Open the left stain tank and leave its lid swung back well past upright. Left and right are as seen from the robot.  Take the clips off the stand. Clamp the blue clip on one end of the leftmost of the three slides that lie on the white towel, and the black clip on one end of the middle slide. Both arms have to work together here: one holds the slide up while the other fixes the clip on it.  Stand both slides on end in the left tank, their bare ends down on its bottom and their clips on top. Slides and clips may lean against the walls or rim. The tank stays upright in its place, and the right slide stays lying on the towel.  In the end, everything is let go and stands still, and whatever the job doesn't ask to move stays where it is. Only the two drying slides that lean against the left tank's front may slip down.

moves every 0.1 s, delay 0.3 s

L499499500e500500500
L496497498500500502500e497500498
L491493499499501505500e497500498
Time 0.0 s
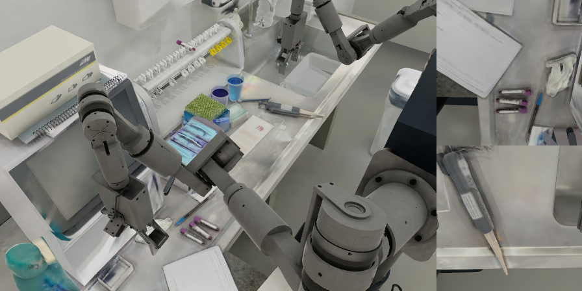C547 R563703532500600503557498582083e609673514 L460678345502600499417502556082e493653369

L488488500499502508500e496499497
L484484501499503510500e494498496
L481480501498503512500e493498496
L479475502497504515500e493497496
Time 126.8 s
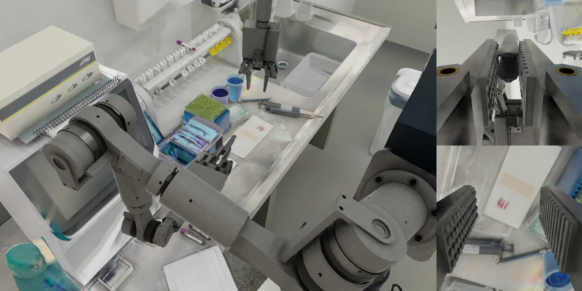C547 R530676473500600500403500523041e582600521 L504684417539528587410492543012e463589348

L492491503492507508500e520462504
L493491504493506506500
L492491504493505507500
L492490504491505509500
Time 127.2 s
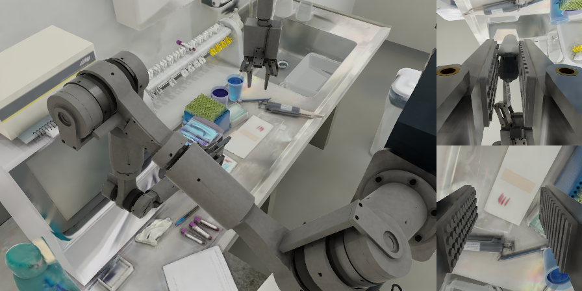C547 R530676474500600500403500523041e583600522 L501681417543541580415490551012e469575351

L493491504493505508500
L493491504493504508500
L491492504491503509500
L493491504493503508500
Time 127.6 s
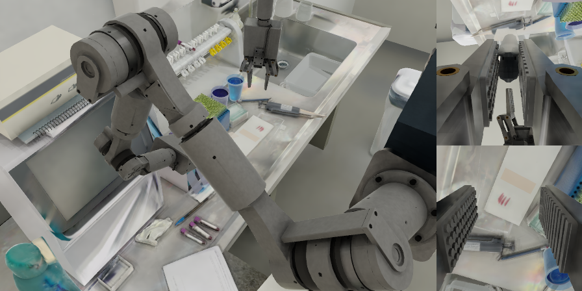C547 R530676474500600500403500523041e583600522 L497677419544555571420488559012e480561354

L493491505492502509500
L491492505490501511500
L493493505493502509500
L493493506493502509500
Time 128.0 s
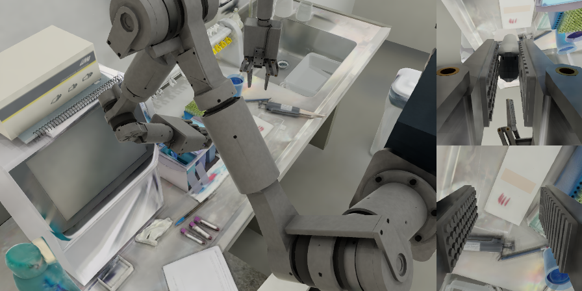C547 R530676474500600500403500523041e583600522 L494674420539568562423487563012e493553359

L491493506490501512500
L494495505493502509500
L494496506493502509500
L491495506489501512500
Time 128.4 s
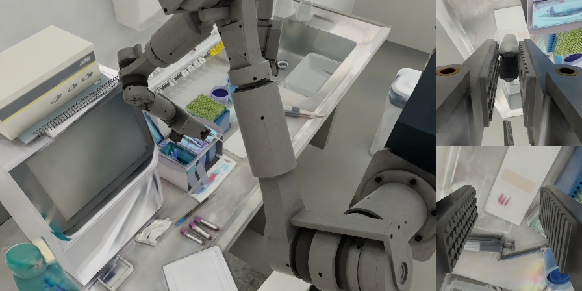C547 R530676474500600500403500523041e583600522 L491671422530581551426486566012e510548365

L491495510488502514500
L491496511488502513500
L490499509489501510500
L488501508490499507500e505511508
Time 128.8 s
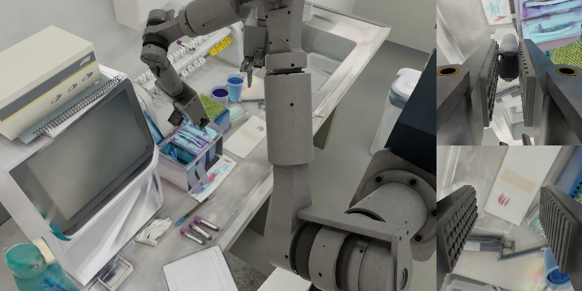C547 R530676474500600500403500523041e583600522 L488669425517591538429485569012e527549371

L488501508492498505500e496507505
L493501507495500503500
L492502505495499502500
L491502505495498502500
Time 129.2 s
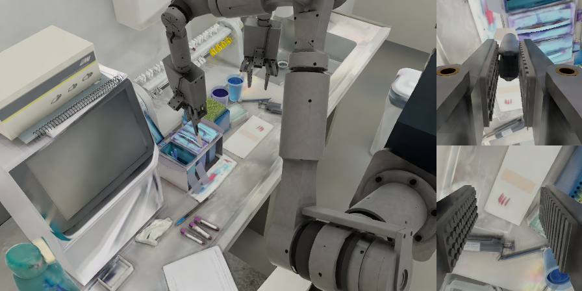C547 R530676474500600500403500523041e583600522 L484668429505597522430487571012e537556377

L490502505496499502500e484501500
L491502505497499501500e480498497
L495502505498498499500
L493501504497498500500
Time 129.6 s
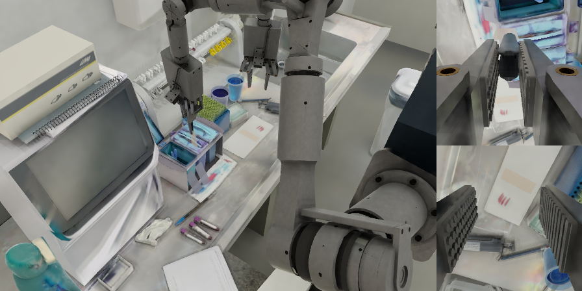C547 R530676474500600500403500523041e583600522 L481668431501599514429491570012e536560380

L494502503
L493502503498499501500e490502500
L494501503e489502500
L495501504499500500500
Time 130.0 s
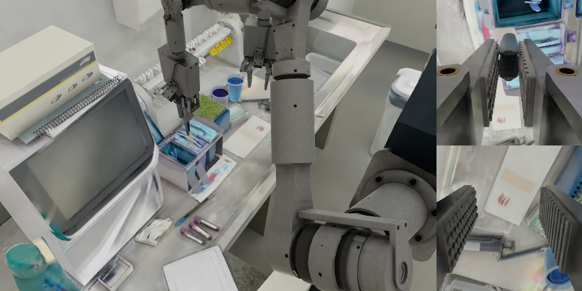C547 R530676474500600500403500523041e583600522 L479669432501599510427494568012e531561381

L495501503498499501500
L495501503
L496500503
L496500502499499500500
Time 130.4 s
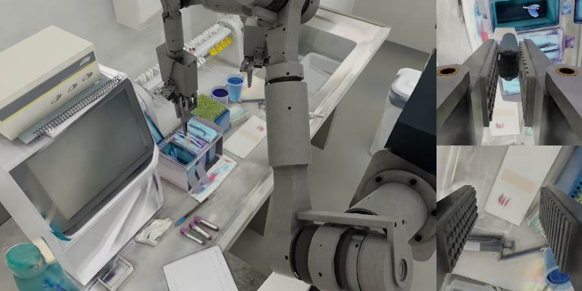C547 R530676474500600500403500523041e583600522 L477670433500600506426496567012e528563382

L496500502
L495501503
L496501502499500501500
L496500502
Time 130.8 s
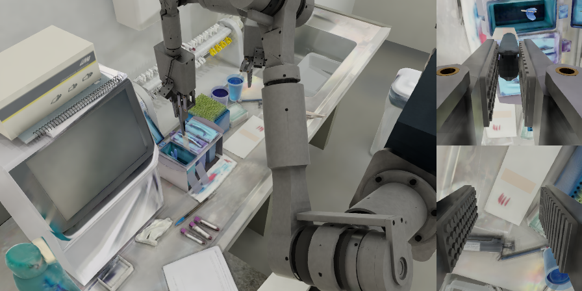C547 R530676474500600500403500523041e583600522 L476670433500600505425497566012e526565382

L497500502
L497500502500499500500
L496500502
L496500502499500500500
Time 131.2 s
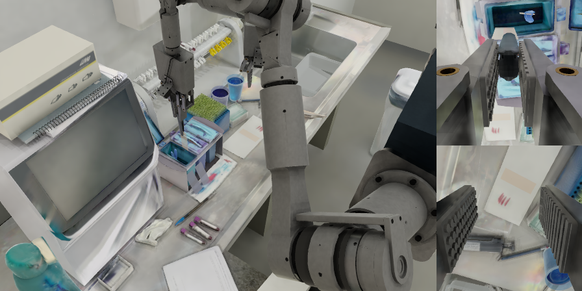C547 R530676474500600500403500523041e583600522 L475670434500600503425498566012e525567383

L496500502
L495501503
L496501502500499501500
L497500502
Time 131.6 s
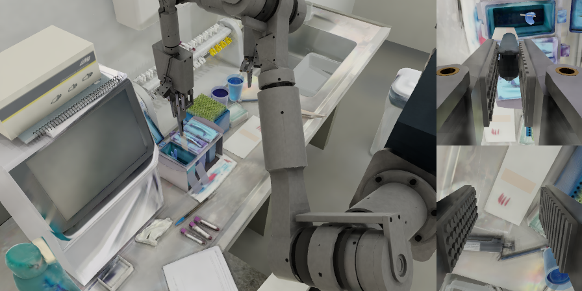C547 R530676474500600500403500523041e583600522 L474670434500600502424499565012e524568384

L497500501
L498500501
L498499501
L498499501
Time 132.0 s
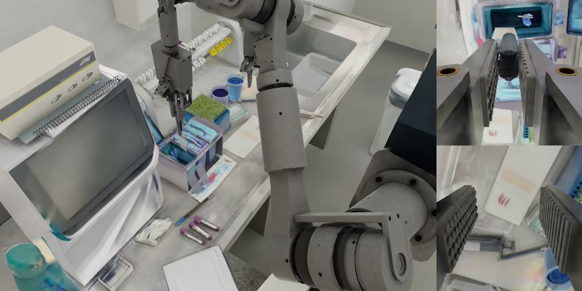C547 R530676474500600500403500523041e583600522 L473670435500600501424499565012e524570384

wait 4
L500506500
L501512499
L501510498
L501510499
L500513500
L500514500
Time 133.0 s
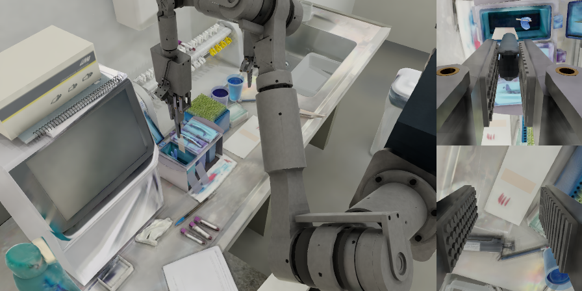C547 R530676474500600500403500523041e583600522 L473673434499600501423498564012e523571385

L501514500
L501512499
L500512499
L500513500
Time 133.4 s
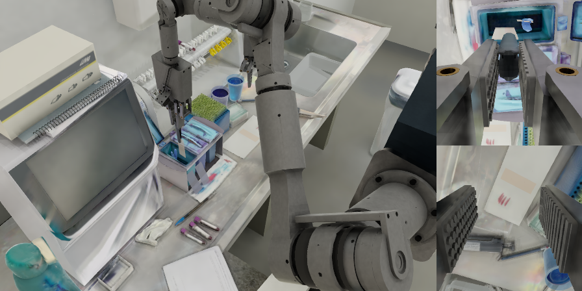C547 R530676474500600500403500523041e583600522 L473678434499600501423498564012e523573385

L500514499
L500514499
L500513500
L500513500
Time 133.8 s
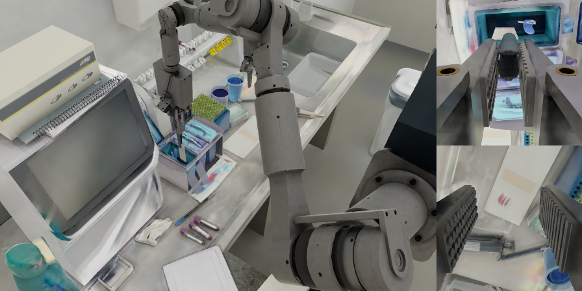C547 R530676474500600500403500523041e583600522 L473684434499600501423498564012e523575386

L500514499
L501514499
L501514500
L500513500
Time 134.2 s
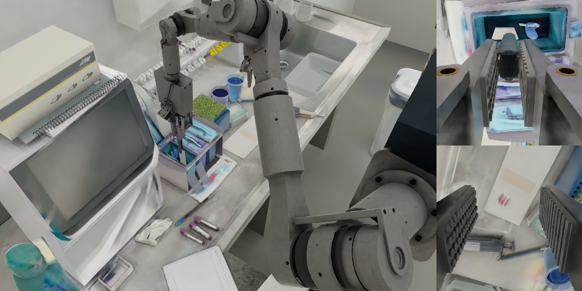C547 R530676474500600500403500523041e583600522 L472690434499600501423498564012e522578387

L500514499
L500514500
L500514501
L500514501
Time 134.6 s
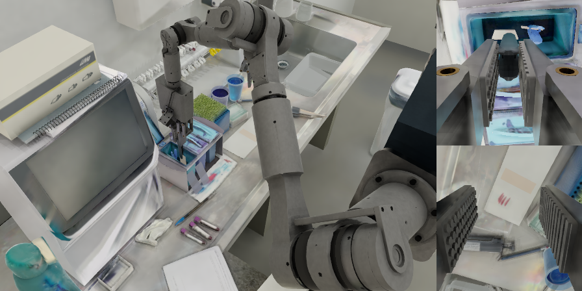C547 R530676474500600500403500523041e583600522 L473695434499600501423498564012e522582388

L500509500e494504500
L500507499e494502499
L501509500
L500509500
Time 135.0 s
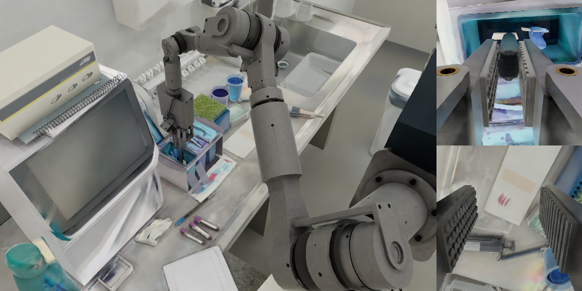C547 R530676474500600500403500523041e583600522 L473702435499600501424499565012e521586389

L500508500
L500504500499500500514
L500501499499500500512
L500501500500500500509
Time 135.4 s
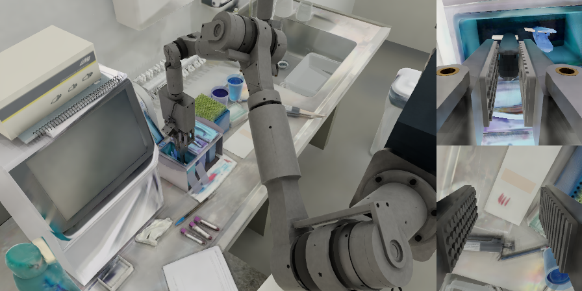C547 R530676474500600500403500523041e583600522 L473705435499600501424499565012e520587389

hold
hold
hold
hold
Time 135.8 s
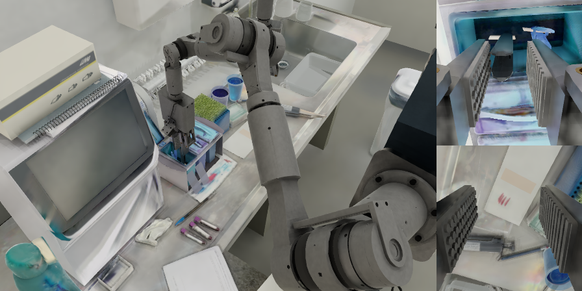C547 R530676474500600500403500523041e583600522 L473705435499600501424499565023e519588390

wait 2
L500494500
L500488500
L500492500
L500491501
L500488500
L500486500
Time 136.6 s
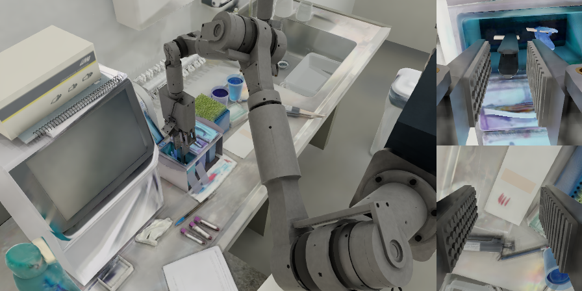C547 R530676474500600500403500523041e583600522 L474704435499600500424499565023e520587389

L500485501
L499486501
L499487500
L500486500
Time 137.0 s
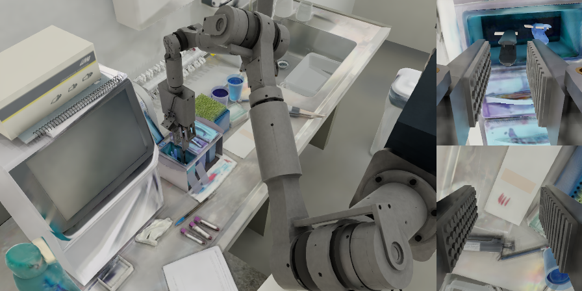C547 R530676474500600500403500523041e583600522 L474699435499600500424499565023e521584389

L500486501
L500486501
L500490500
L500490500
